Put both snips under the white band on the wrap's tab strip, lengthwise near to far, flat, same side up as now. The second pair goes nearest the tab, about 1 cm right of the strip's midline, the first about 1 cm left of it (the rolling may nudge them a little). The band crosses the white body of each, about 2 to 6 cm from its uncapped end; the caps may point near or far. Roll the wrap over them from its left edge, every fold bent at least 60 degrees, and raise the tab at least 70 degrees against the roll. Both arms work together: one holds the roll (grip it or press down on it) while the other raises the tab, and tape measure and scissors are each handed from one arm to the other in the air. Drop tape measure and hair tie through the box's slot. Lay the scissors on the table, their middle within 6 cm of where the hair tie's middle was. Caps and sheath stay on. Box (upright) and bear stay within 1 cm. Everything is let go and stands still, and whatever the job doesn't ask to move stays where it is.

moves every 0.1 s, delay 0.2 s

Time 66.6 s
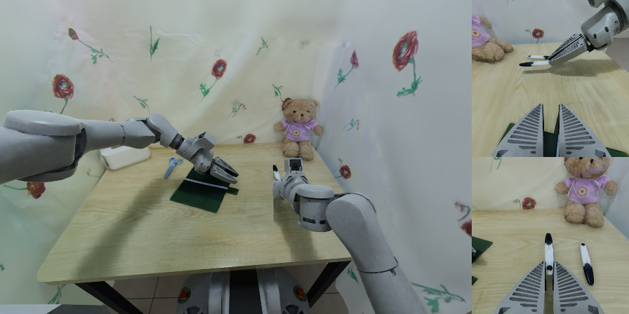C539 R539633376501561579600498500013e561601237 L497632380578562494492499400028e422534315 E500539

L498502500
hold
hold
B499503496
B498508491
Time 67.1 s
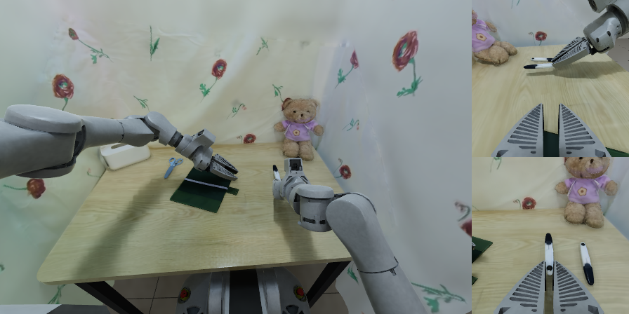C539 R539633376501561579600498500013e560601237 L496631381578562495493500400028e423533315 E500539

B497513488
B496517486
B496520486
B495521486
B495522486
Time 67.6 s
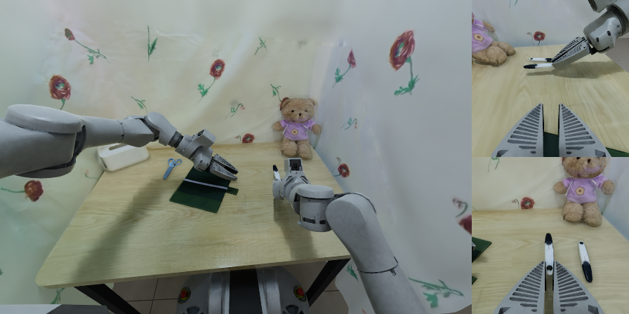C539 R538633376502561579600498499013e560601237 L496631381578562495493500400028e423533315 E500539

B495522486
B495522486
B494522486
B494522486
B494522486
